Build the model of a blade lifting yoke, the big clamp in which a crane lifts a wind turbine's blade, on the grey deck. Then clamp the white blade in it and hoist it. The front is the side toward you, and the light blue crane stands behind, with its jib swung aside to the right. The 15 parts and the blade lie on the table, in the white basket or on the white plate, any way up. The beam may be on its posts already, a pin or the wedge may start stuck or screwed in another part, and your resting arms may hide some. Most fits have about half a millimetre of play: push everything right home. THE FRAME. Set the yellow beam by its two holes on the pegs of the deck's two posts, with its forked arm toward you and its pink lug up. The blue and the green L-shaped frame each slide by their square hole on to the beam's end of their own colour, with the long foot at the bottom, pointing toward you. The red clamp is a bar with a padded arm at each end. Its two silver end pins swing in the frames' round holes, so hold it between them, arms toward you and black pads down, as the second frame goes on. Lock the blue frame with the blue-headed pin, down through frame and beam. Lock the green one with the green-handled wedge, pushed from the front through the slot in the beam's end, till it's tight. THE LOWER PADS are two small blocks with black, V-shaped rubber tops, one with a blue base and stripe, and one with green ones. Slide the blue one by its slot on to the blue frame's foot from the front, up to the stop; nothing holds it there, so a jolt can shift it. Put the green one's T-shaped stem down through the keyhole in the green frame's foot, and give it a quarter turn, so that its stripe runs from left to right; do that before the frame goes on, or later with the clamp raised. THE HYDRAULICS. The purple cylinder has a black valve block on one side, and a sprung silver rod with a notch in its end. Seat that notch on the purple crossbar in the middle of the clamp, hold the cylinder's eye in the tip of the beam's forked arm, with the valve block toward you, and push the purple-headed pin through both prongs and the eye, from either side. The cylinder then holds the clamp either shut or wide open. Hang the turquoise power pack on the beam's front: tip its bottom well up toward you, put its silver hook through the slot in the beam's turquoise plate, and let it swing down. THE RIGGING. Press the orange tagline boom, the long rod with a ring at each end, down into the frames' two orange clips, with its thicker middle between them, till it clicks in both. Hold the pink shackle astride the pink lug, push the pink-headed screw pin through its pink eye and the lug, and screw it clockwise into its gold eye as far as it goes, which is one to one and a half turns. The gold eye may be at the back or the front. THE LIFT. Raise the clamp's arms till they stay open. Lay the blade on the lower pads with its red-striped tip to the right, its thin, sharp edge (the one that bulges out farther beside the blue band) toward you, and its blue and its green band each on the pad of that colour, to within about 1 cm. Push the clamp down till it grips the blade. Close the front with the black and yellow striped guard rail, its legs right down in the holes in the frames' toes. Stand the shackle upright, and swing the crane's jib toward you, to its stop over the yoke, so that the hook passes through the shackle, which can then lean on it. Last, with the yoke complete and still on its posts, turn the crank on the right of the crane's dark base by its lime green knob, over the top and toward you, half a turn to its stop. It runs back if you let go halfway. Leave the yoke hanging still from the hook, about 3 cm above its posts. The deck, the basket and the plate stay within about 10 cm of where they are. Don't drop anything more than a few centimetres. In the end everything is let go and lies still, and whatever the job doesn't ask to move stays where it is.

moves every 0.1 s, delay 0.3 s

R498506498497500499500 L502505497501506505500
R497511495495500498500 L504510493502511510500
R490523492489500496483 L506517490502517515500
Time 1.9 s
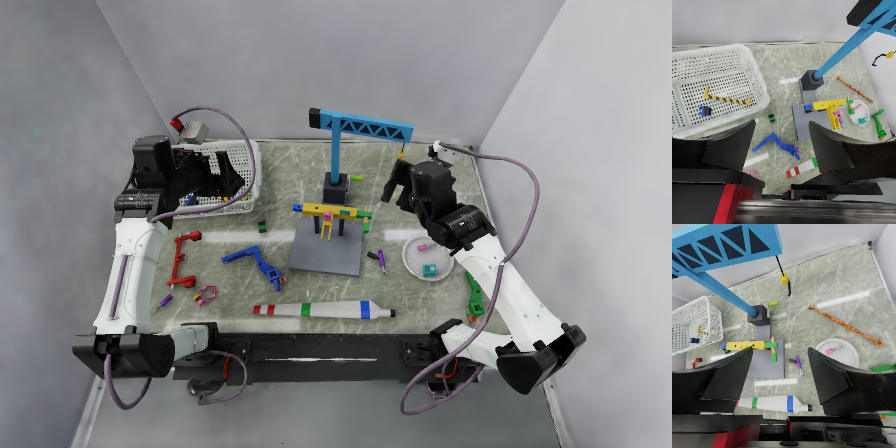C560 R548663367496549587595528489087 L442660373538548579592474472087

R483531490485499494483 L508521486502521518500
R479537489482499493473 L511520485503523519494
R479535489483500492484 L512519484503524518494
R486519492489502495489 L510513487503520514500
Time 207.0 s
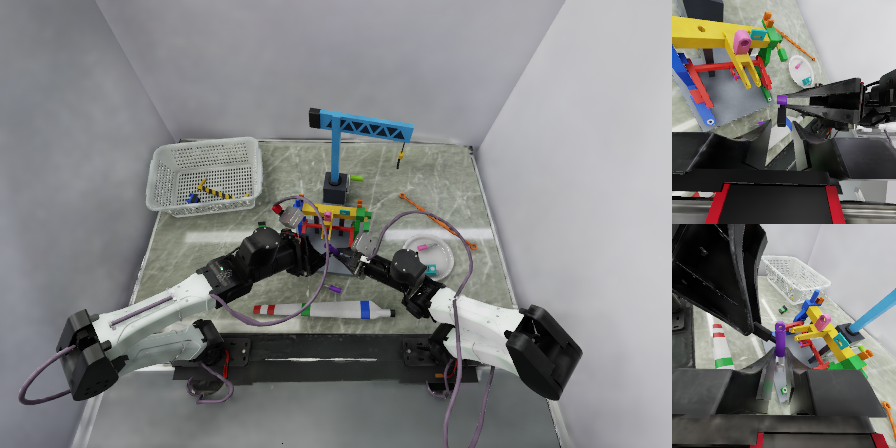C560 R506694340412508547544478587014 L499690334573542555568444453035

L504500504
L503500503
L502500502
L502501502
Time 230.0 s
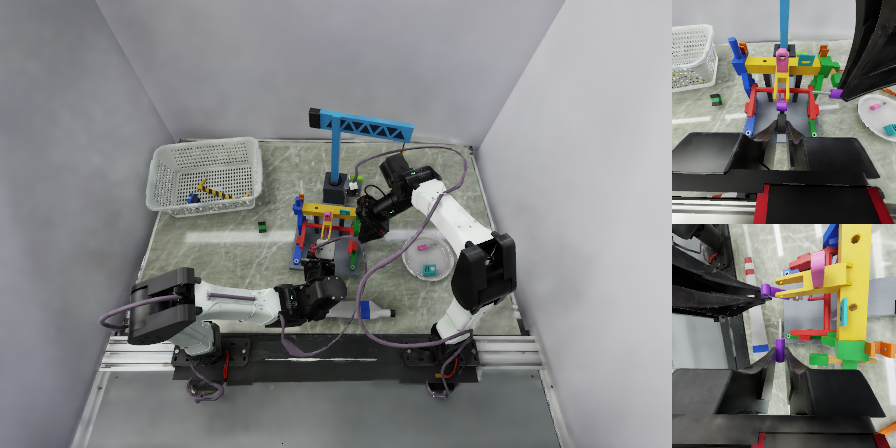C560 R522697351427567485513536592014 L500702344511519598599498489013

L499499502
L498499504
L499498505
L499498505
L500498505
L500498506499501502490
L500498507
L500498508
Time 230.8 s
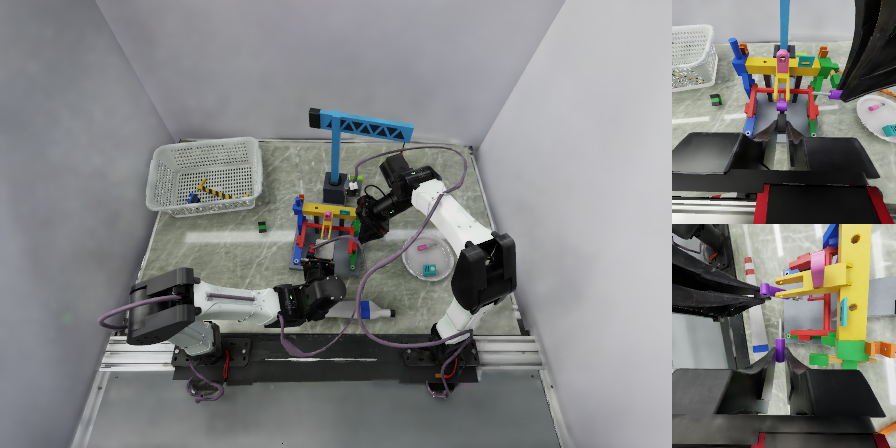C560 R522697351427567485513536592014 L500702344511519598599497489013

L501497508
L502496508
L502495509
L501494510
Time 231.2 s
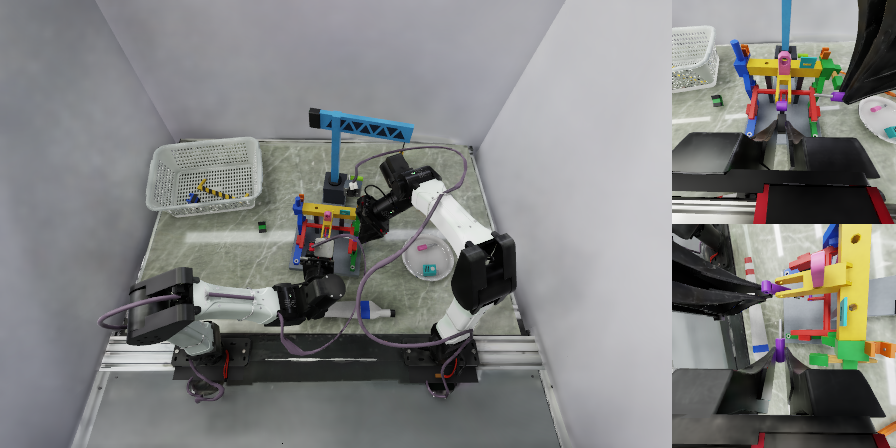C560 R522697351427567485513536592014 L499702345511519598599498490013

L501493509
L501493508
L501493507
L501493506
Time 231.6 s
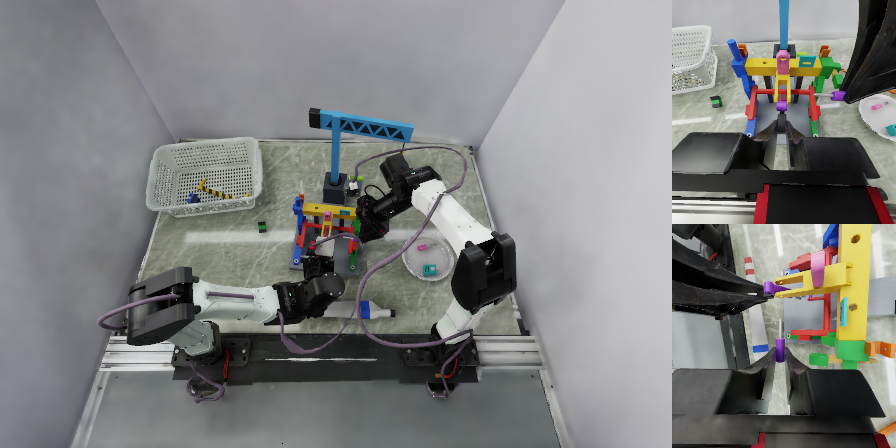C560 R522697351427567485513536592014 L499702345512520597599499488013

L501493506
L501493506
L501494505
L501496503
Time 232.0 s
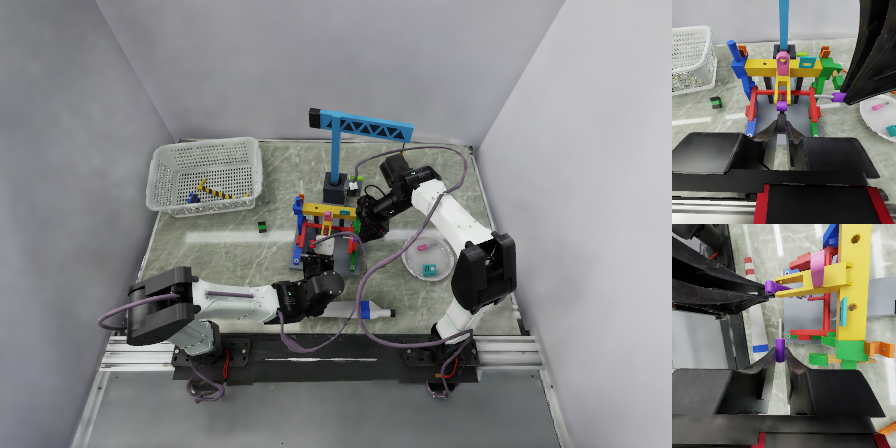C560 R522697351427567485513536592014 L499702346512520597599499488013

L501498501
hold
hold
hold
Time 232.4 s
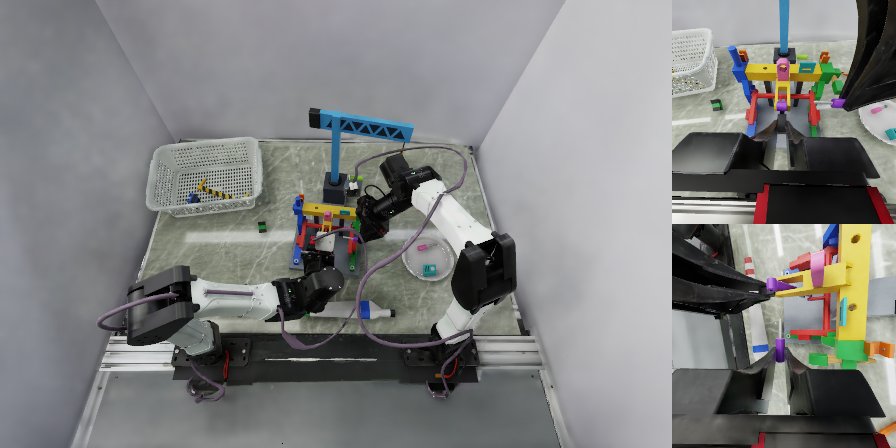C560 R522697351427567485513536592014 L500701348512520597599499488013

hold
L500501498499500500490
L499502498498500500490
L499501498497500500490
L499501498496500499490
L500502499497500499490
L500504500
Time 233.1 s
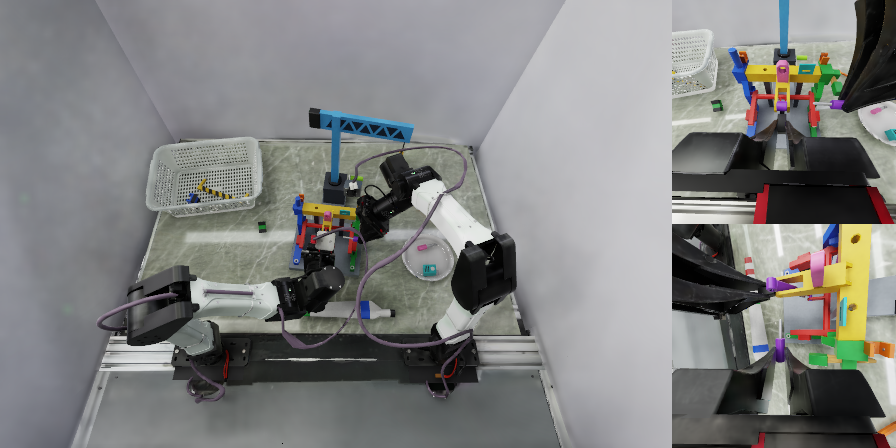C560 R522697351427567485513536592014 L500700348512520597599499488013

L500508500
L501509501
L501511501
L501512502
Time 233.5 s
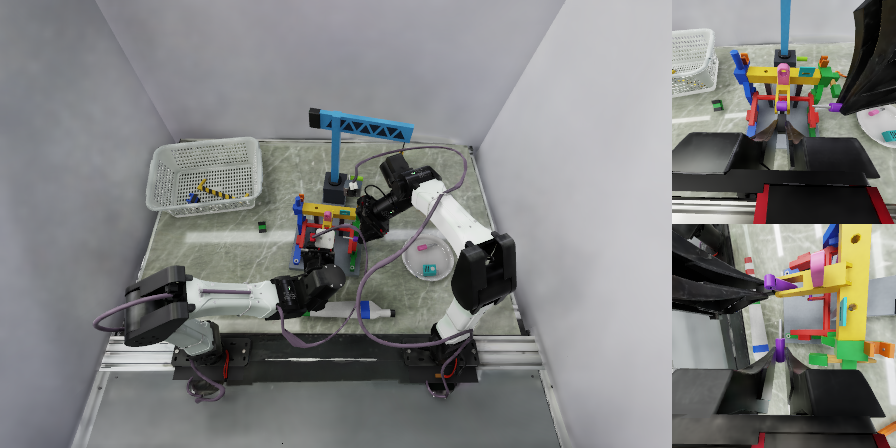C560 R522697351427567485513536592014 L500699348511521597599498489013

L500513502
L500514503
L500514502
L500515501
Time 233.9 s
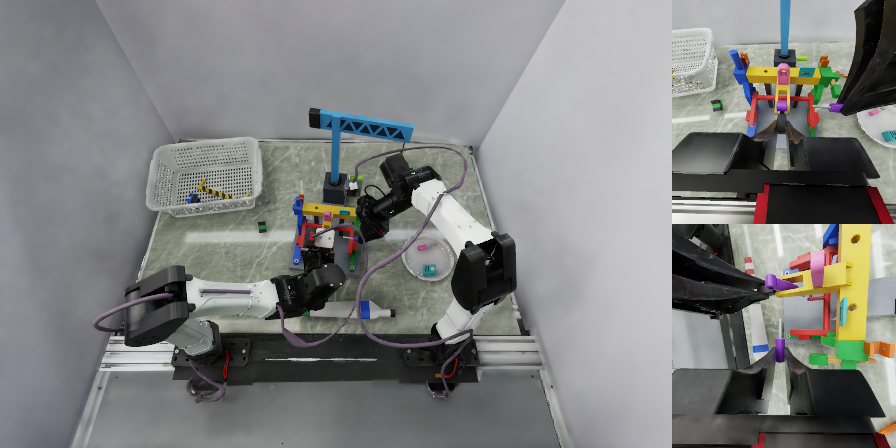C560 R522697351427567485513536592014 L500699348511521597599497489013

L500515499498501502490
L500515499498501503490
L500515499498501503490
L500515499498501503490
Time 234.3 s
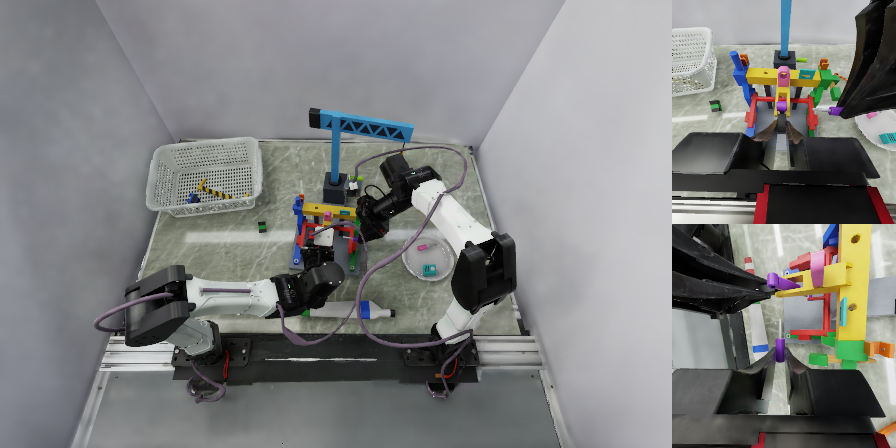C560 R522697351427567485513536592014 L500698349511521597599496489013

L500514499498501502490
L499510498
L499507498
L499506498
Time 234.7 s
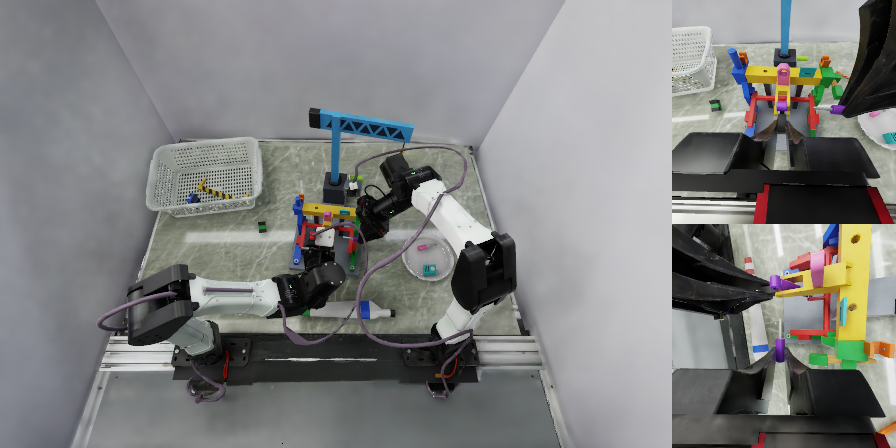C560 R522697351427567485513536592014 L500700349511522597599497489013

L499505498
L499505498
L499505498
L499505499
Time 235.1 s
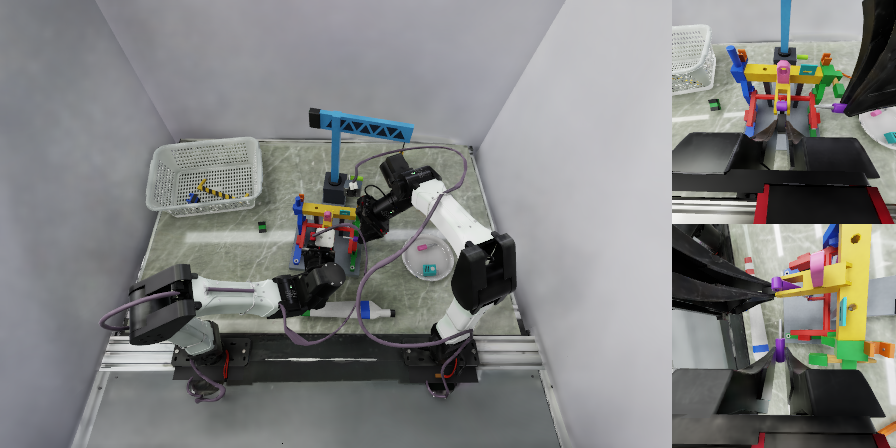C560 R522697351427567485513536592014 L500701349511522597599497489013

L499503496
L499501494
L499500492499501502490
L499498491
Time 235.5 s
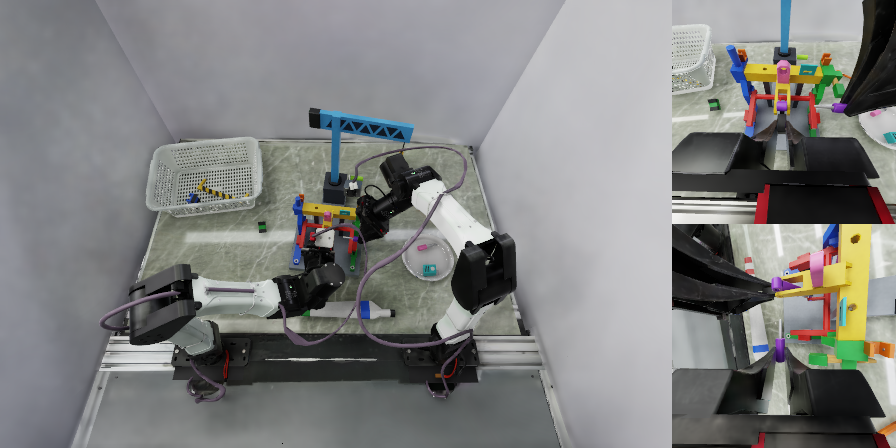C560 R522697351427567485513536592014 L500701349511522597599496489013

L498497491
L498497492
L498494494
L498495494
L498495494
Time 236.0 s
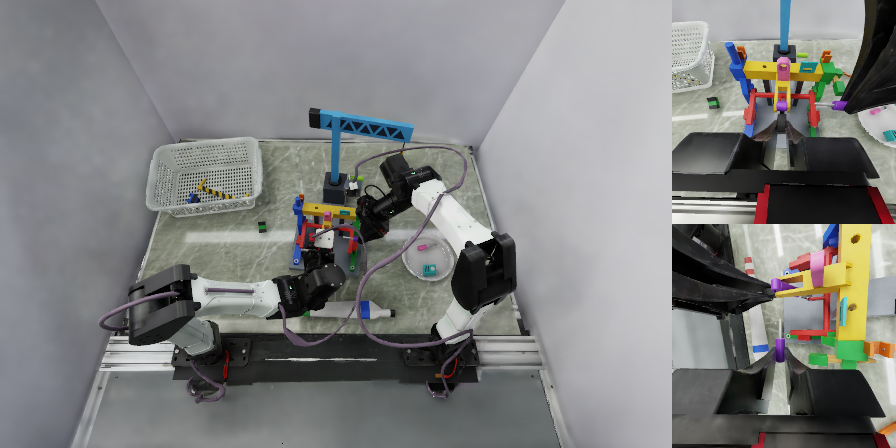C560 R522697351427567485513536592014 L500702349512523597599496489013

L498495494
L498495494
L498495494
L498495494
L498495495
L498496495501501503490
L498496496501501503490
L498497499
L499495504
L498495507502499499490
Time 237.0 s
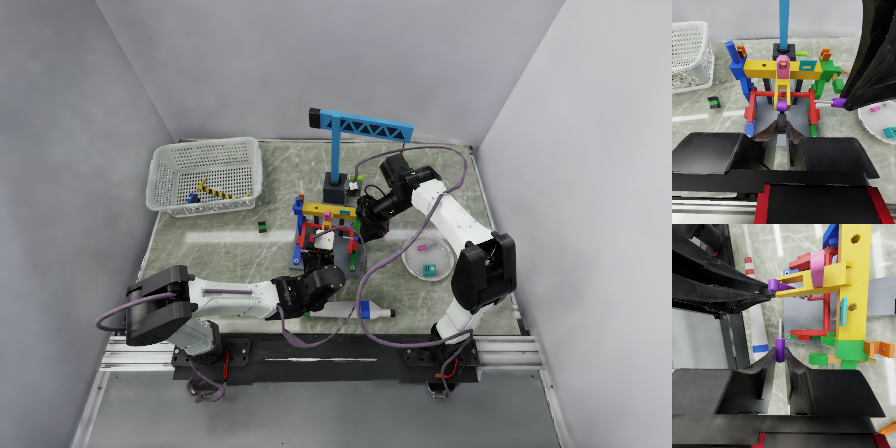C560 R522697351427567485513536592014 L500702347512524596599498488013

L499497508502499499490
L499498508502499499490
L500498508503499498490
L500499509503498498490
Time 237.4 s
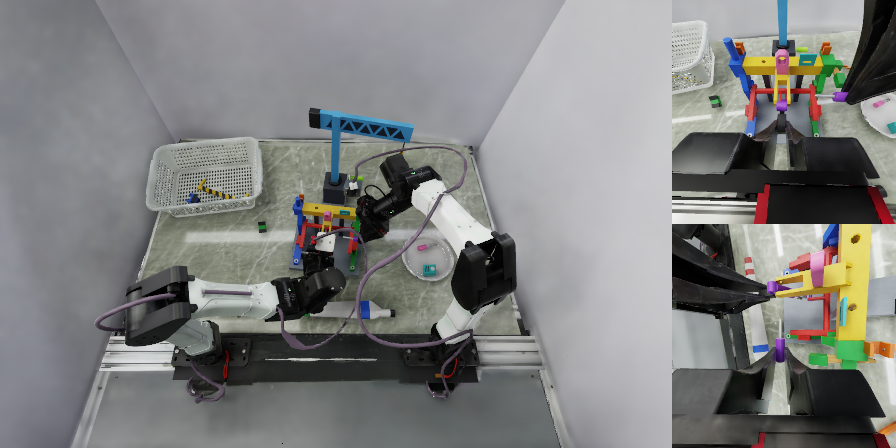C560 R522697351427567485513536592014 L499703346513525596599500487013

L500498509503498498490
L500497509502498498490
L500497509502498498490
L500497509502498498490
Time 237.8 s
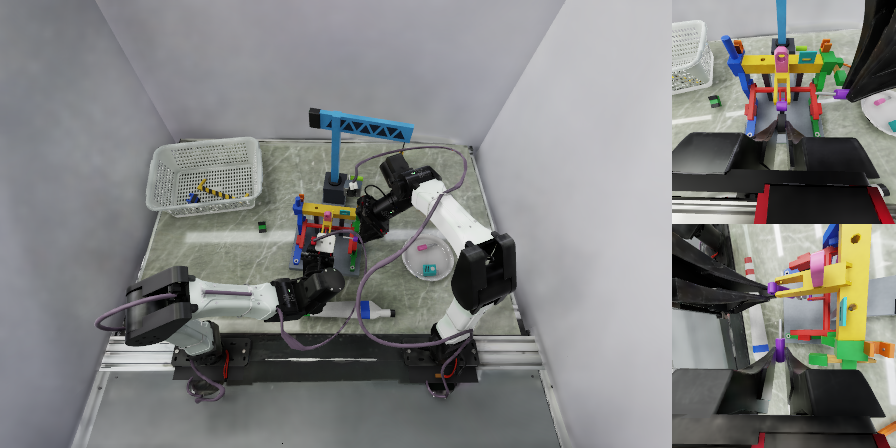C560 R522697351427567485513536592014 L499703346514525596599500486013

L501497509502498498490
L501497508502498498490
L500497506502498498490
L500496504
L500496503
L500496502
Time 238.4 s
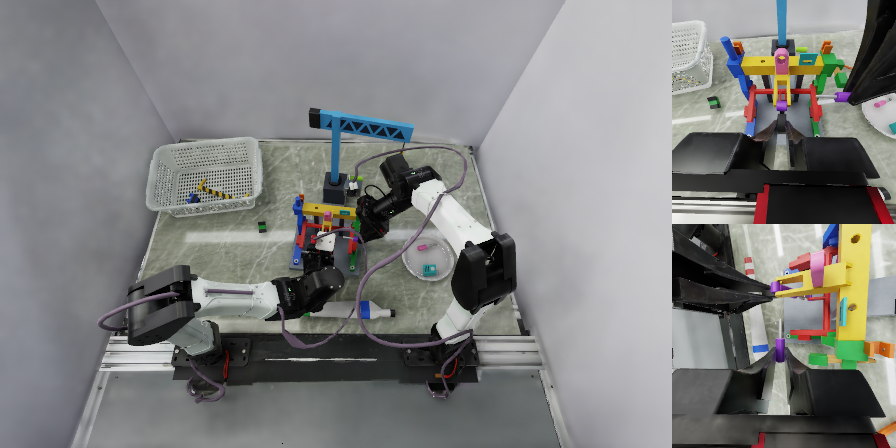C560 R522697351427567485513536592014 L500704347513524596599500486013

L500496502
L500496502
L500496501
L500497501
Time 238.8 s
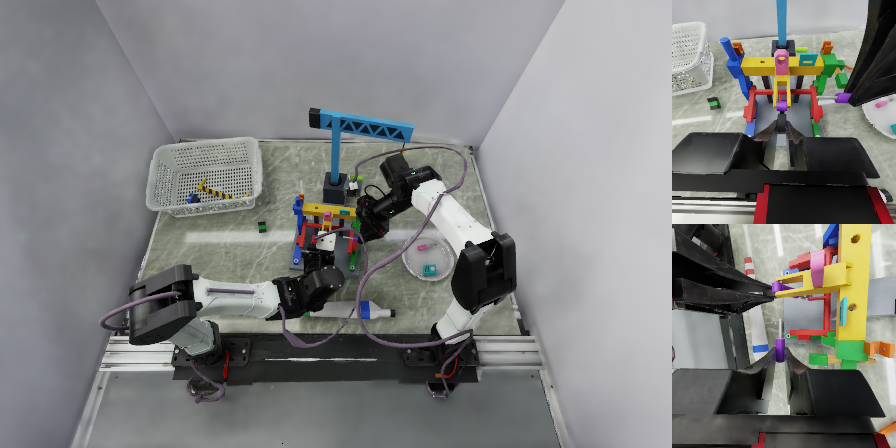C560 R522697351427567485513536592014 L500704348513524596599500486013

hold
hold
hold
L500500500
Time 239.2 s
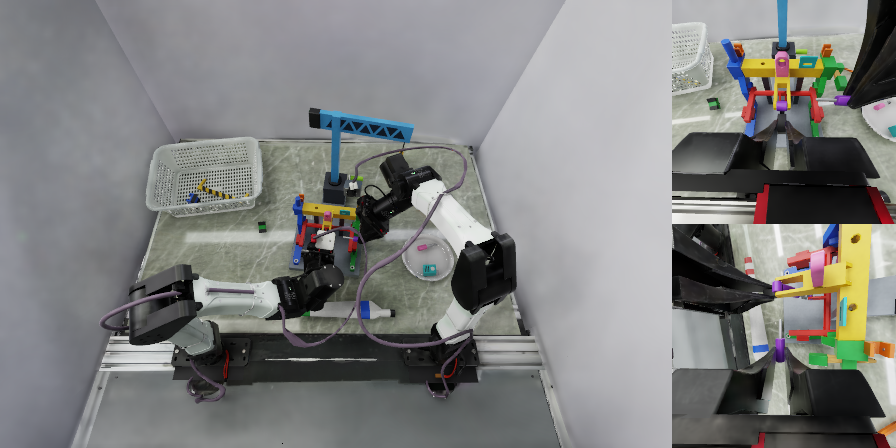C560 R522697351427567485513536592014 L500703348513523596599499487013

L500501501
hold
L500503501
L500503501
L500503500
L500503500
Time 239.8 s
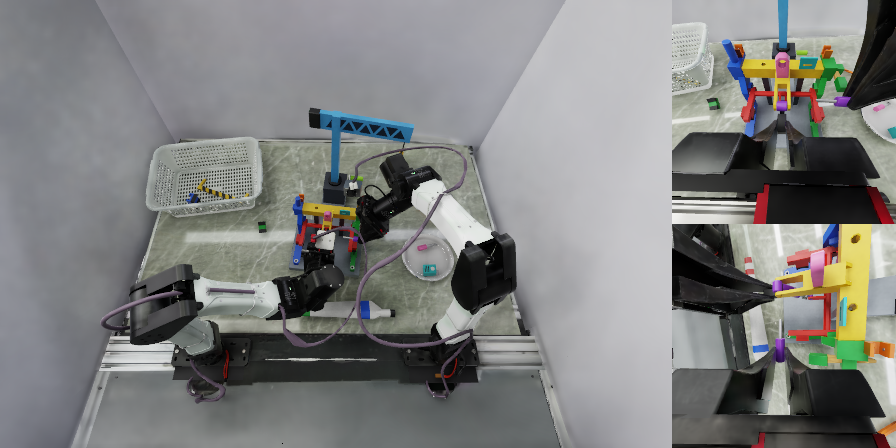C560 R522697351427567485513536592014 L500703348513523597599499487013

L500503500
L500503500
L500503500
L500503500
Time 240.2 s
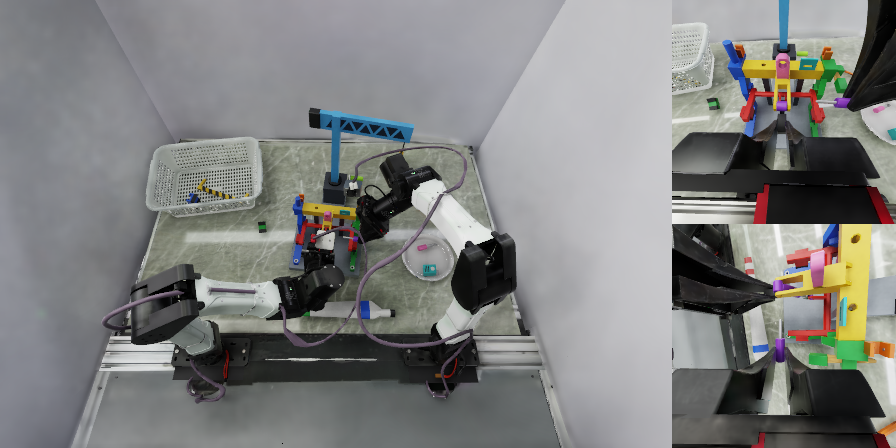C560 R522697351427567485513536592014 L500703349512522597599498488013

L500503500
L500503499
L500503499
L500503499
L500502499
L500502499
L500502499
L500502499
L500502499
L500502499
L500502499
L500502499
L500502499
L500502499
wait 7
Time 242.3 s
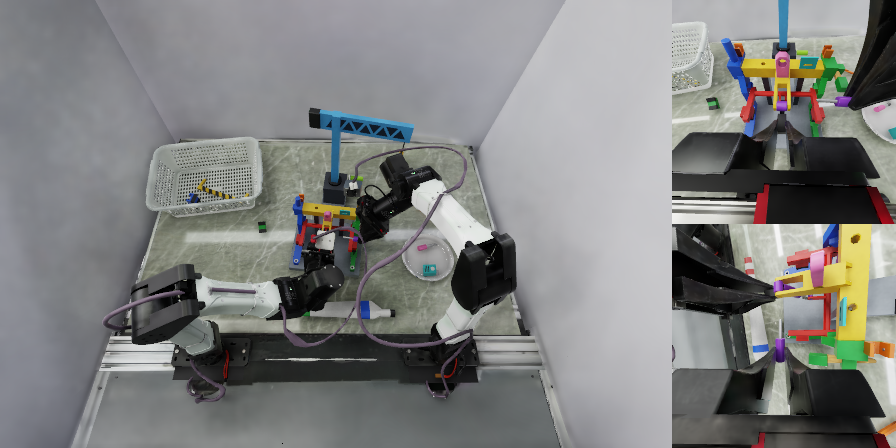C560 R522697351427567485513536592014 L500704349512523597599498488013

hold
L500497499
L501495497
L501492496501501500490
L502489495
L502486495503501500490
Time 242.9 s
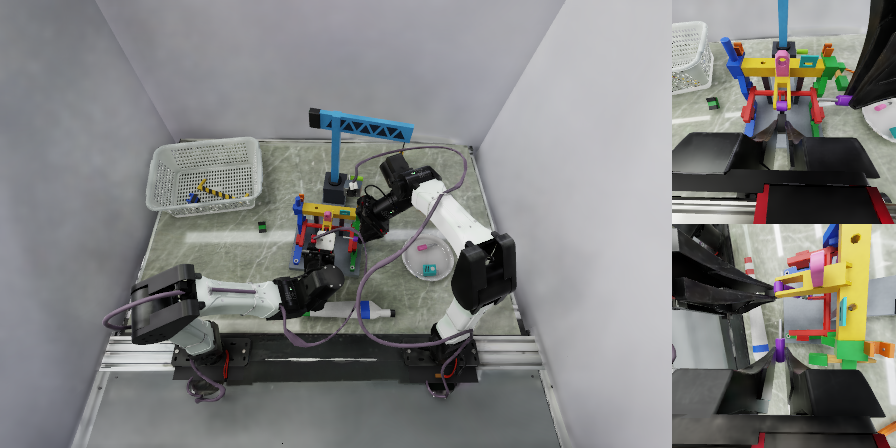C560 R522697351427567485513536592014 L500704349513523597599499487013

L502483495505502500490
L501482497505502500490
L500482498505502499490
L501483498505501498490
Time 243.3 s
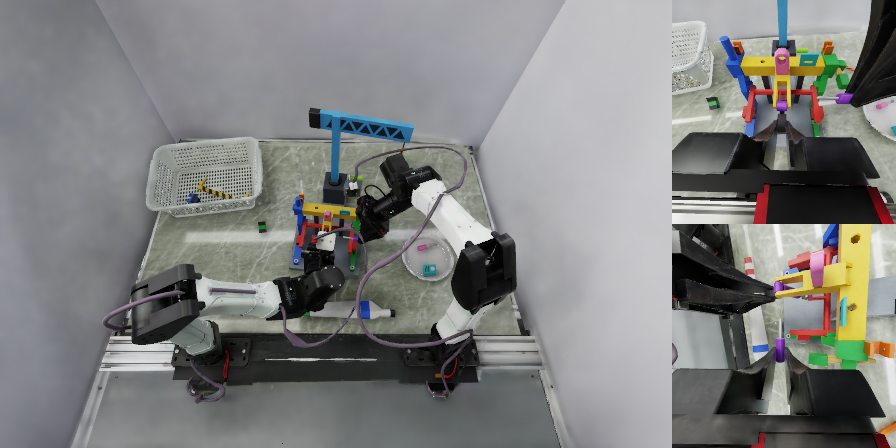C560 R522697351427567485513536592014 L500704348513523596599500487013

L502483497505501497490
L502483497504500496490
L502483498504500496490
L501484499503499495490
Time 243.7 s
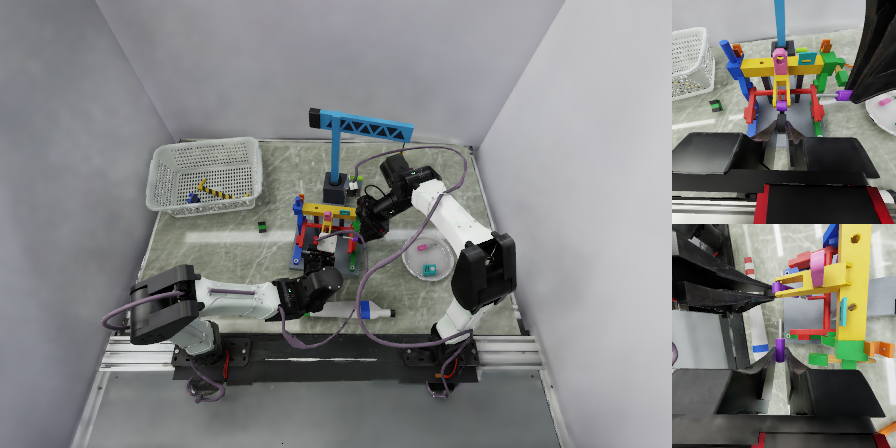C560 R522697351427567485513536592014 L499704348514523596599504485013

L501487500503499496490
L501492500502499497490
L501497500
L501502500
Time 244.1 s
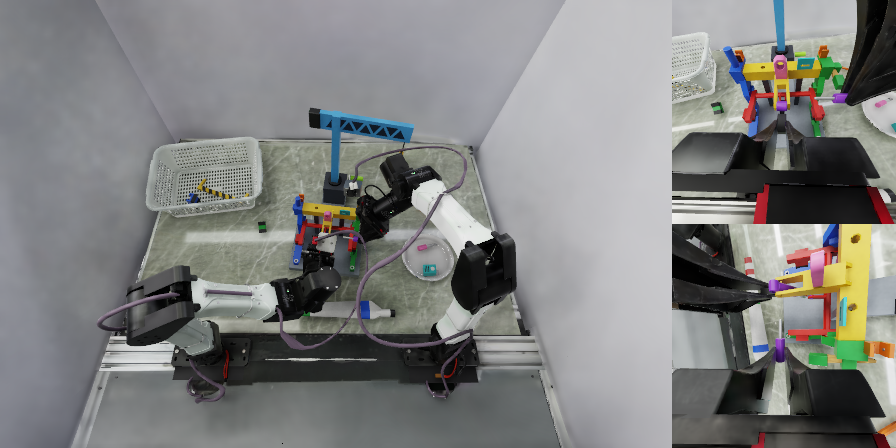C560 R522697351427567485513536592014 L499701348515520597599503484013

L501504499
L501504499
L501504499
L501504499
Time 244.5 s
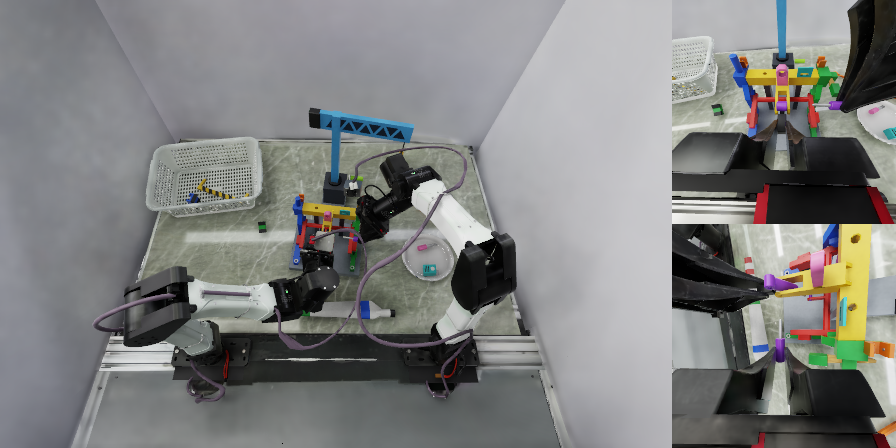C560 R522697351427567485513536592014 L499699348514518597599500486013

L501504499
L501504500
L501504500
L501504500
L501504500
L501503500
L501503500
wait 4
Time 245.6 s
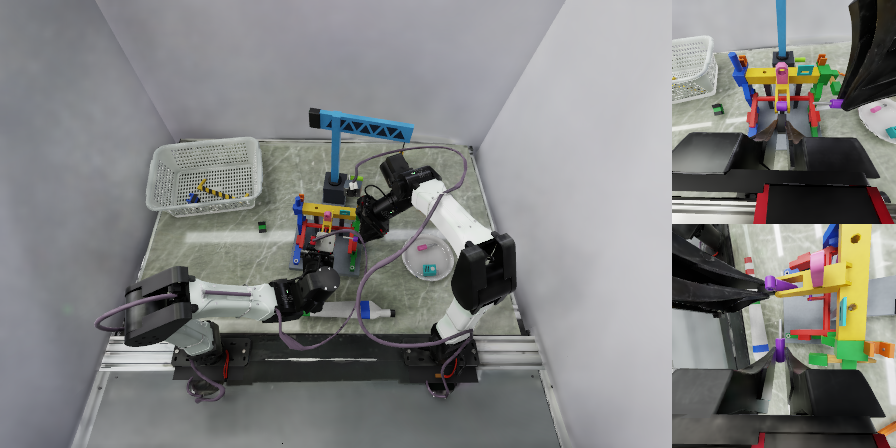C560 R522697351427567485513536592014 L499700348514518597599501486013

hold
hold
L501500500500499500490
L501502500
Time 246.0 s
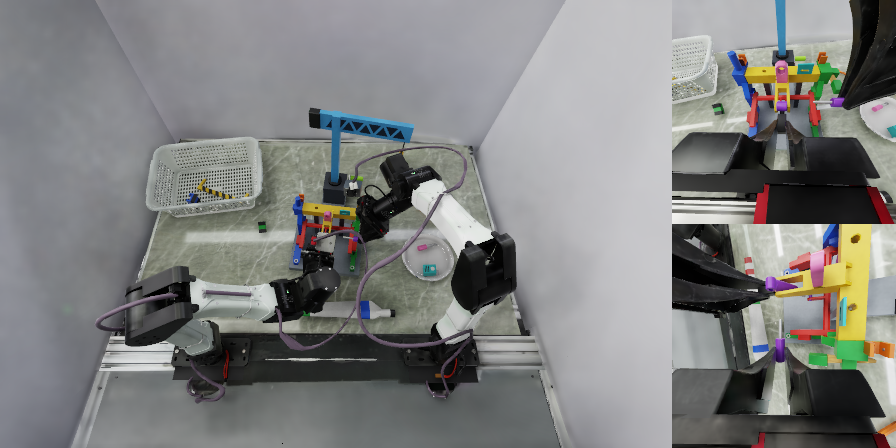C560 R522697351427567485513536592014 L499700348514519597599502485013

L501502501500498500490
L501501501500498500490
L501499503
L500500504
L499501504
L500502504
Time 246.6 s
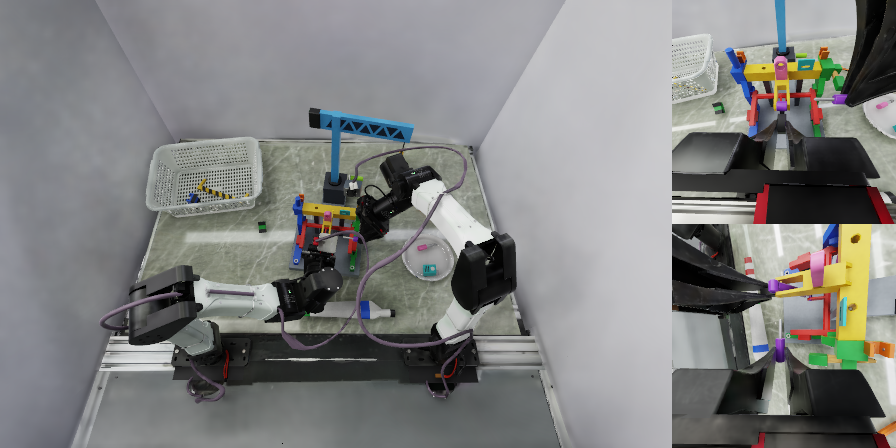C560 R522697351427567485513536592014 L500702348513520597599504486013

L500502503
L500501503
L500501503
L500501502
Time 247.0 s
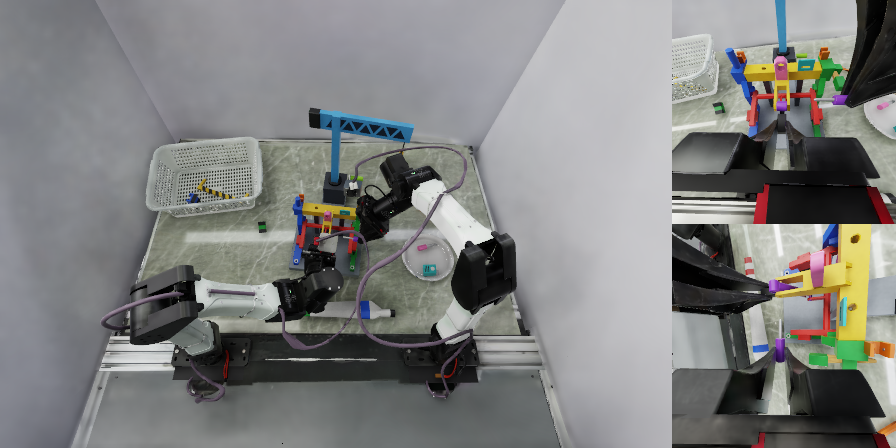C560 R522697351427567485513536592014 L500702348513520597599504486013

L500501503
L500501502
hold
hold
hold
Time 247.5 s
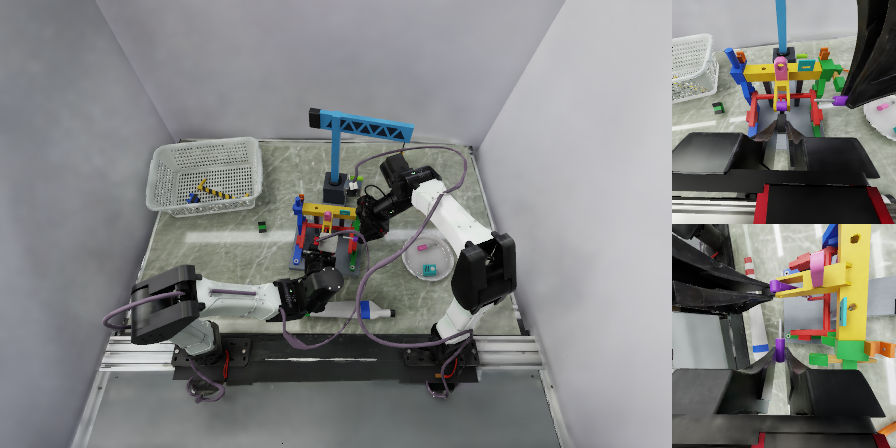C560 R522697351427567485513536592014 L500702348512519597599503487013

L500500501500500498490
L501499501
L501500501
L501501502
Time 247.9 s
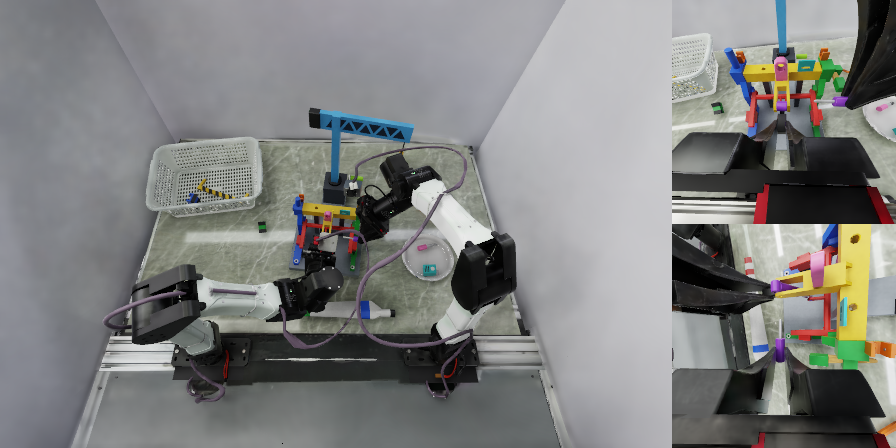C560 R522697351427567485513536592014 L500702349513519597599503487013

L501502503
L501503503
L501504502
L501504502
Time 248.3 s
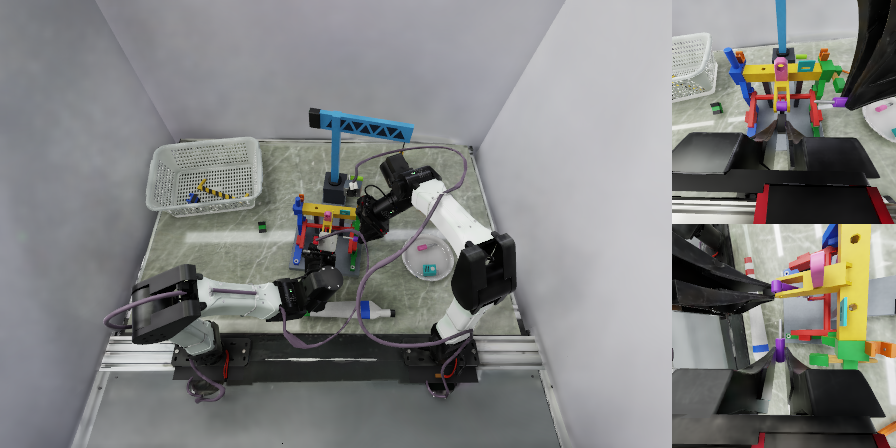C560 R522697351427567485513536592014 L500702349513519597599502487013

L501503502
L501502502
hold
hold
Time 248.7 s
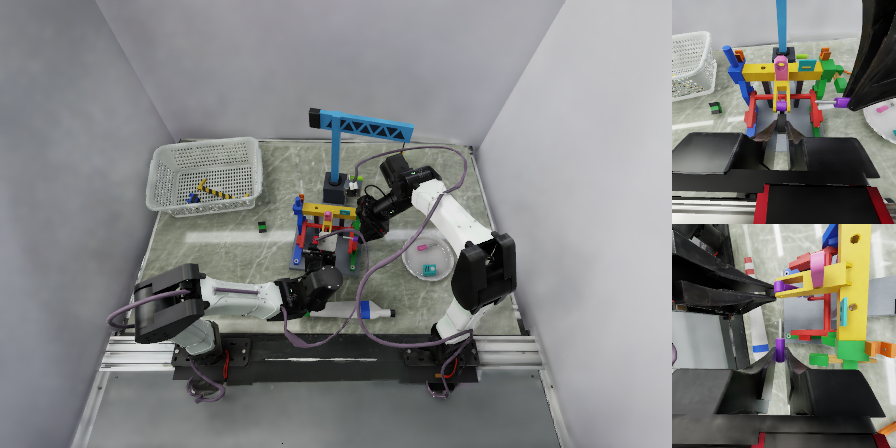C560 R522697351427567485513536592014 L500703349513519597599502487013

L500501500
hold
L500501499499500500490
L501501498
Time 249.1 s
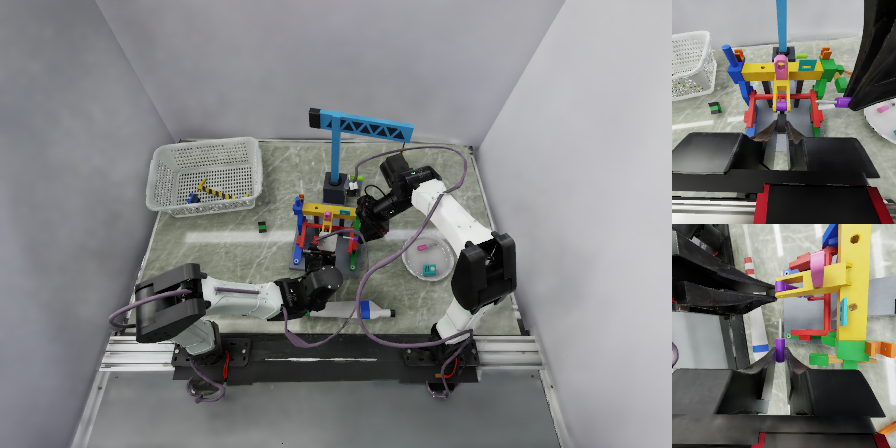C560 R522697351427567485513536592014 L500703350512519597599502487013

L501501498
L501501498498501501490
L501501498
L501501498
L501499497
L501499497
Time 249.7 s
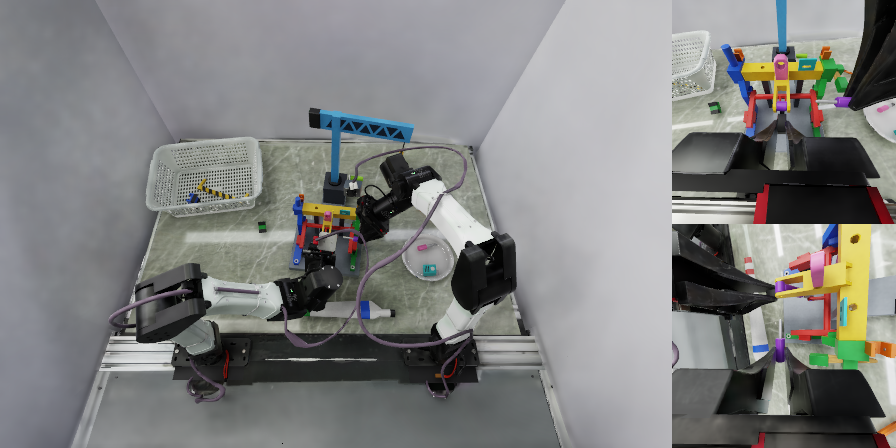C560 R522697351427567485513536592014 L500704350513519597599502487013

L501499497
L501499497
L500499498
hold
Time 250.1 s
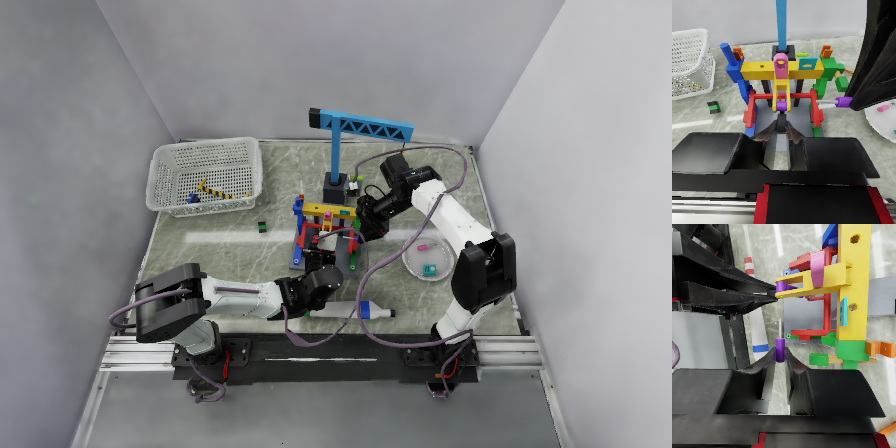C560 R522697351427567485513536592014 L500704350513520597599501487013

hold
hold
hold
R496501499500499500490
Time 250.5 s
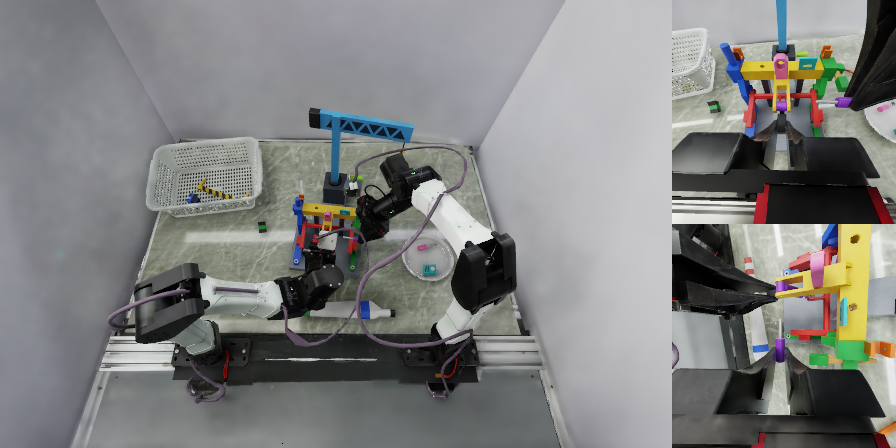C560 R522697351427567485513536592014 L500704350513521597599501487013

R493503499500498500490
R489504500500496499490
R487506501500495499490
R485506501501494499490
R485504500501495499490
R486501500502496500490
R487500502502497500490
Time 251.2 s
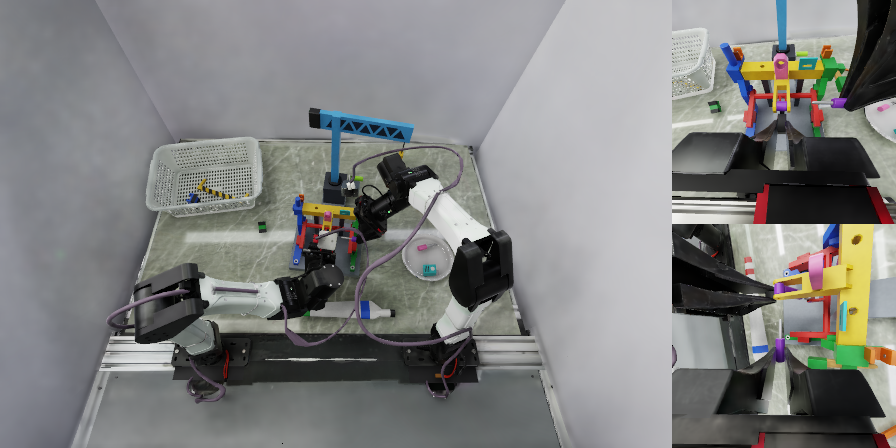C560 R520698351428567482512537592014 L500704350513521597599502487013

R490500502502498500490
R489500503
R489500503
R489499503
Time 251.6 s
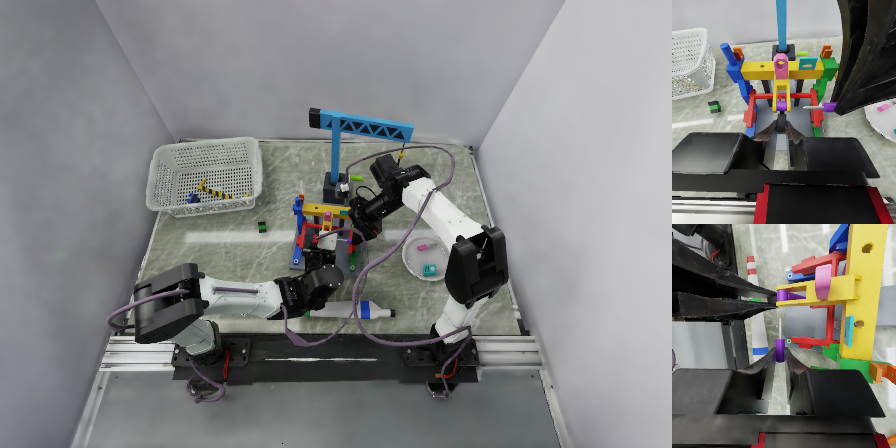C560 R517699351429567480509538592014 L500704350513521597599502487013

R491499503503499500490
R493499504
R494499504
R494499504
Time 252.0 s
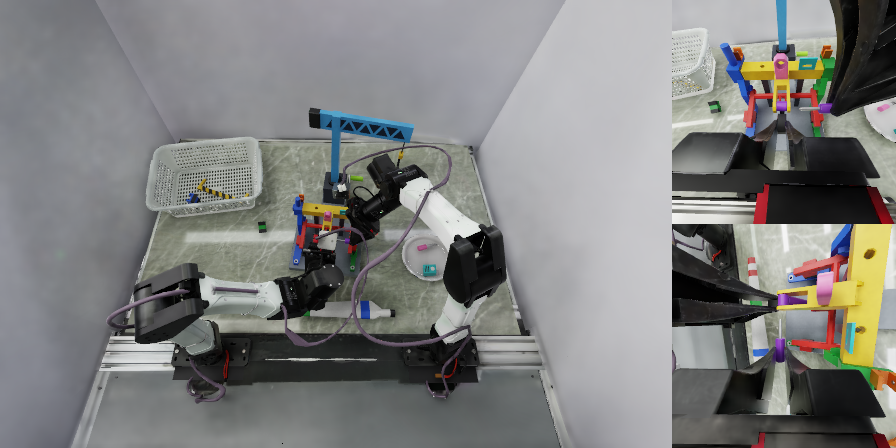C560 R516699350429567479509538592014 L500704350513521597599502487013

R494500503
R495500503
R497501502
R499500502
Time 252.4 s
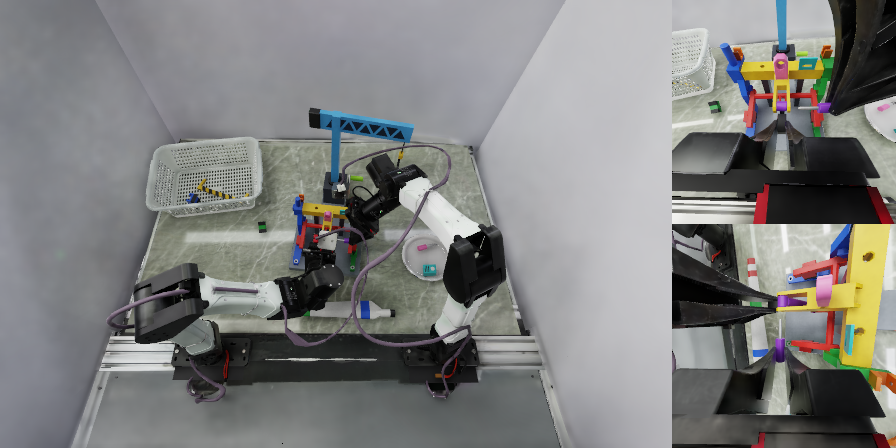C560 R515699351429567479509537592014 L500704350513521597599502487013

hold
hold
hold
hold
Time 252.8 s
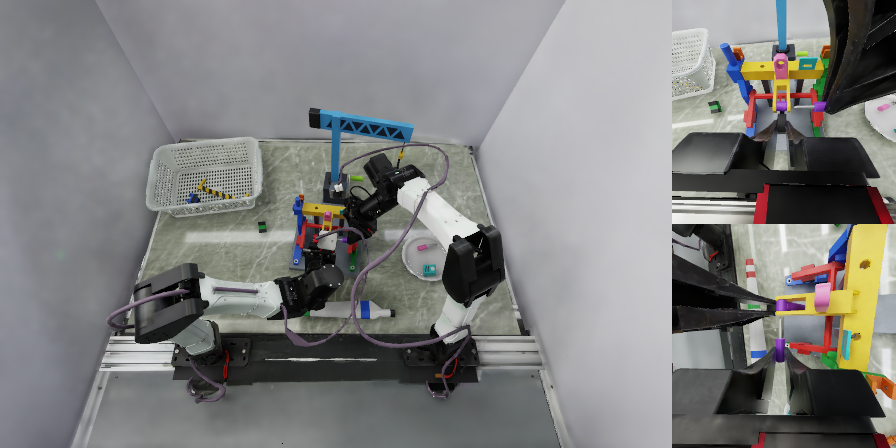C560 R514699351429568480508536593014 L500704350513521597599502487013

hold
R499500500
R498499500
R498499500
R497499500500501500490
R497500500
R496500500
R495500500
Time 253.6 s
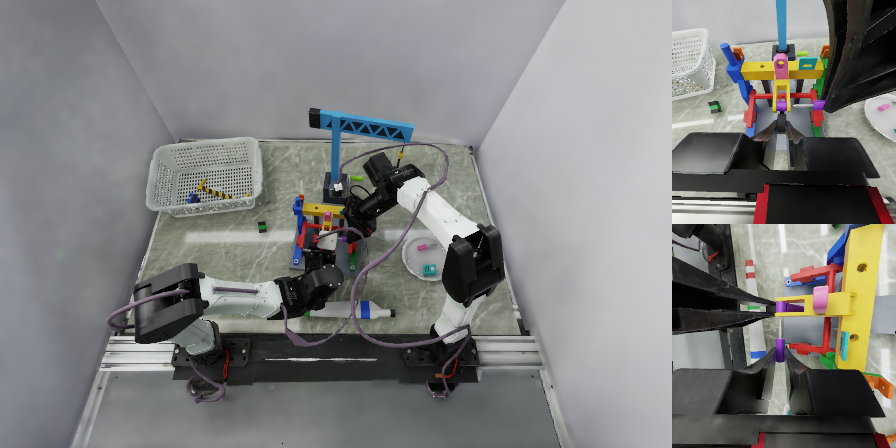C560 R514699352429568481508535593014 L500704350513521597599502487013

R494500500
R494500501
R494500502
R495499501
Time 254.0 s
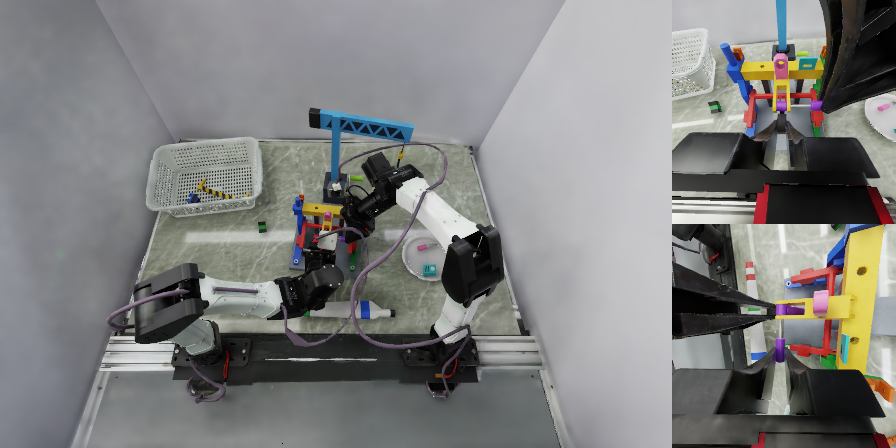C560 R513699352429568481509536593014 L500704350513521597599502487013

R496499501
R497499501
R498499501
R498499501
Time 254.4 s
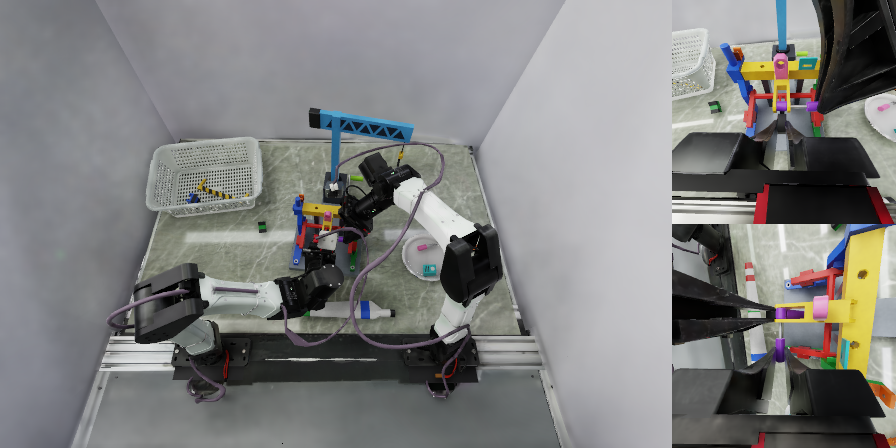C560 R512699352430568481509536593014 L500704350513521597599502487013

R498499501
R498499501
R499499500
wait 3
R499499500
R498499500
R497500500
R495499501
R493499501
R491499501
R490499501
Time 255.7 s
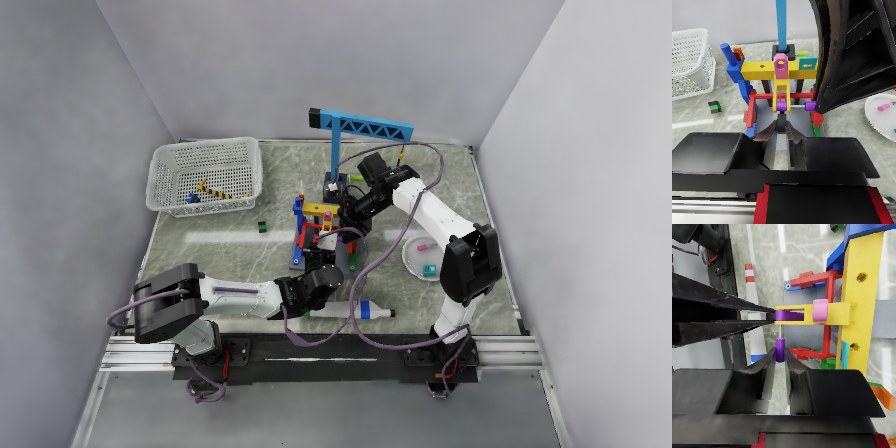C560 R511699352429568481509535593014 L500704350513521597599502487013

R488500501
R487500501
R487500501
R488500501
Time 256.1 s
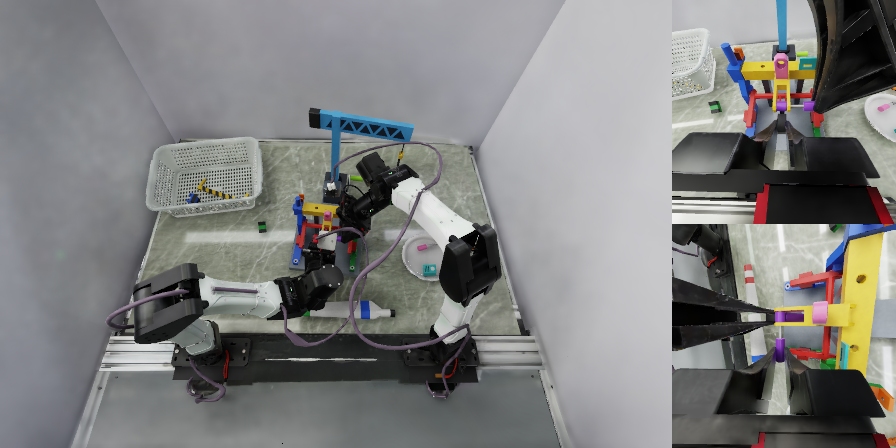C560 R510699352430569482511536593014 L500704350513521597599502487013

R488500501
R488500501
R490500501
R492500500
